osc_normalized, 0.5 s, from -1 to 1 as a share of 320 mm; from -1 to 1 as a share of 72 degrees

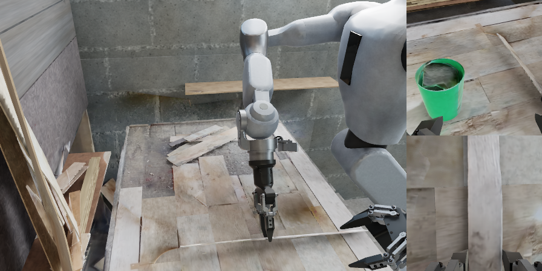R 380 297 26, -3 57 -82, -6 82 58, 34. L 276 450 155, 79 -21 -58, -24 -97 3, 90. Camera 581 867 639, -6 -87 -49, -100 6 1

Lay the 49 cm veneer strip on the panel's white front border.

[-0.001, 0.001, 0.003, 0.000, 0.001, -0.001, -0.02, 0.000, 0.000, 0.000, 0.000, 0.000, 0.000, -1.00]
